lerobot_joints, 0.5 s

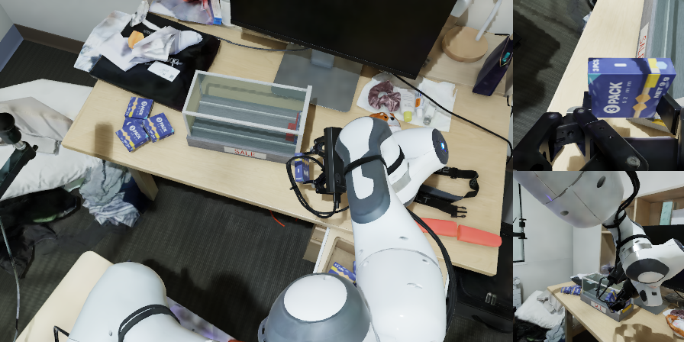R joints -84 61 62 -109 -18 119 44, 524 -140 158, -4 67 -75, 86 40 31, 64. Camera 49 -212 1122, 39 17 -90, 40 -92 0
{"j1.pos": -84.3, "j2.pos": 60.5, "j3.pos": 62.4, "j4.pos": -108.6, "j5.pos": -18.1, "j6.pos": 118.6, "j7.pos": 43.7, "grip.pos": 73}

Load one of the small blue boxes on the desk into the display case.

{"j1.pos": -68.1, "j2.pos": 73.4, "j3.pos": 55.6, "j4.pos": -75.5, "j5.pos": -11.3, "j6.pos": 102.5, "j7.pos": 52.4, "grip.pos": 72}
